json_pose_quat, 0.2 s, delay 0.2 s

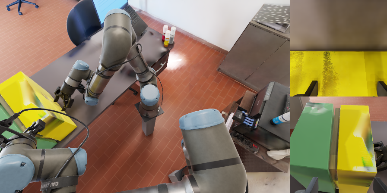R -563 249 333, -27 70 -66, 93 37 2, 85. L -521 491 62, -77 -25 -58, 30 -95 1, 88. Camera -232 -96 881, 23 41 -88, 87 -49 0
{"right": {"position": [-0.563, 0.249, 0.333], "rotation": [0.339, -0.507, -0.756, -0.238], "gripper": 0.085}, "left": {"position": [-0.521, 0.491, 0.062], "rotation": [0.073, 0.880, 0.133, -0.450], "gripper": 0.088}}

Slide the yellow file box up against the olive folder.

{"right": {"position": [-0.563, 0.246, 0.352], "rotation": [0.316, -0.520, -0.765, -0.212], "gripper": 0.087}, "left": {"position": [-0.539, 0.483, 0.062], "rotation": [0.073, 0.880, 0.134, -0.450]}}
